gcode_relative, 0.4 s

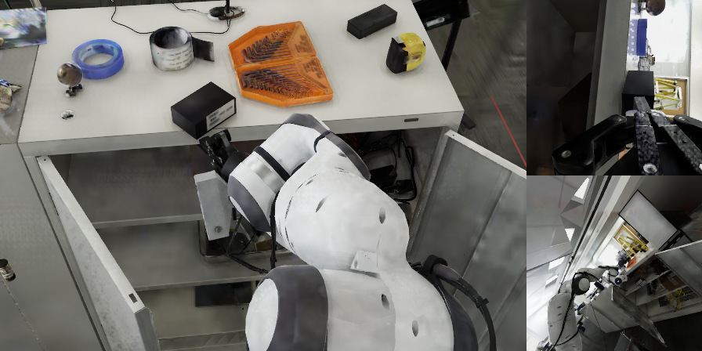R 706 379 26, 58 79 -21, 13 17 98, 0. Camera -28 6 855, 63 22 -75, 34 -94 0

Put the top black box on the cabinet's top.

G91 G1 X14.8 Y6.5 Z0.6
